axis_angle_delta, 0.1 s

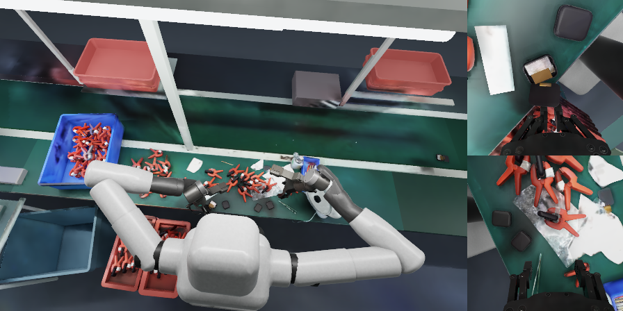R 319 -227 126, 11 29 -95, 94 -35 0, 58. L 202 128 36, -10 -7 -99, -77 -63 12, 10. Camera 28 -7 1130, 40 2 -92, 9 -100 2

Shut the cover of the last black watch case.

right position: 0.0 0.0 0.0; gripper: 5.8
left position: 1.2 -1.1 0.6; rotation: -0.16 -0.81 -0.57 0.3; gripper: 0.9
